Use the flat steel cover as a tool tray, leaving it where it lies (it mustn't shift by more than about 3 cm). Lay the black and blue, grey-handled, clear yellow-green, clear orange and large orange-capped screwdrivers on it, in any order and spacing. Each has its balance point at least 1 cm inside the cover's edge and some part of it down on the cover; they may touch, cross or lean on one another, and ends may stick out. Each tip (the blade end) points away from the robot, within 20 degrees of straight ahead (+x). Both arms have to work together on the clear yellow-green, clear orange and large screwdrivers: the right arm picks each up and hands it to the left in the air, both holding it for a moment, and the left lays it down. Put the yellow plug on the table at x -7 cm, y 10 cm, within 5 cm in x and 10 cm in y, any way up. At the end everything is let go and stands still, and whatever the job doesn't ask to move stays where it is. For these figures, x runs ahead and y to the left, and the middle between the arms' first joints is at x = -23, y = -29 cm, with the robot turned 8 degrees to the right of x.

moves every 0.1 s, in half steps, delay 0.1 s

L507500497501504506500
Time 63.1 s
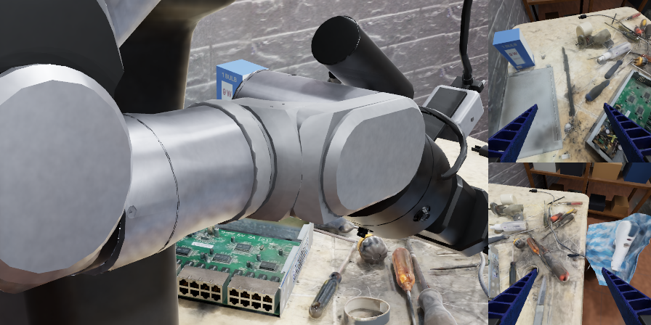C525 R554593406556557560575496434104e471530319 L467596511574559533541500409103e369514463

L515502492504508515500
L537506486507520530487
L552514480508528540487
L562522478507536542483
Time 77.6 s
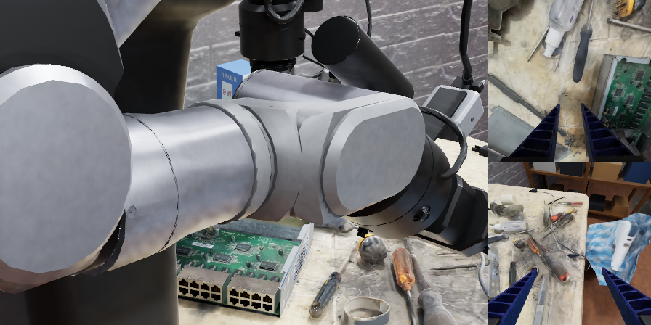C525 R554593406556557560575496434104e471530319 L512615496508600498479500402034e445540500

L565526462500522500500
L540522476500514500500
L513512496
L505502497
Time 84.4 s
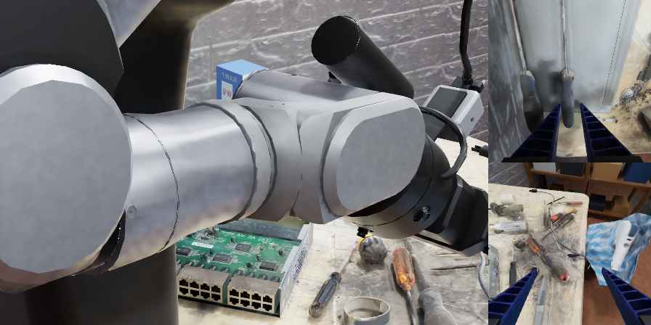C525 R554593406556557560575496434104e471530319 L443625531507600505561500420032e394526496

L586450445495546495500
L608468430495554493500
L614476431495554493500
L617484426495554491506
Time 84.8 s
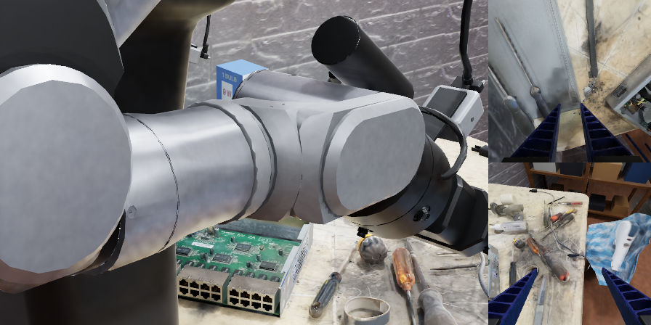C525 R554593406556557560575496434104e471530319 L461616520511599498532495405032e399525501

L619486428496556489506
L615492425496556489505
L615492429498554489500
L613496429500554488500
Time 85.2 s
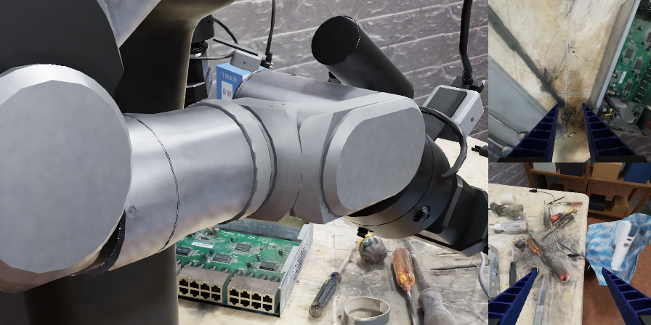C525 R554593406556557560575496434104e471530319 L485614505516598490492491401038e414532504

L615498429500554486500
L613500427498552486500
L613502429498552486500
L613506429501552484506
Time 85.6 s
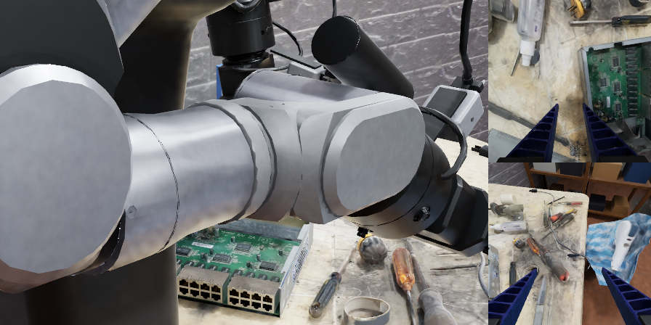C525 R554593406556557560575496434104e471530319 L508613490520596482453493412039e432538503

L613510429501552482506
L606518432503548482506
L600526435503546484500
L570526453502534488500
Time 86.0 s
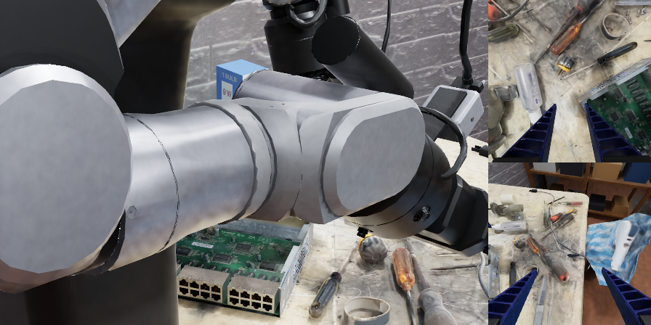C525 R554593406556557560575496434104e471530319 L531616475525593474423503436046e450541498

L543522472501520492500
L516514490500508498500
L505504497
hold
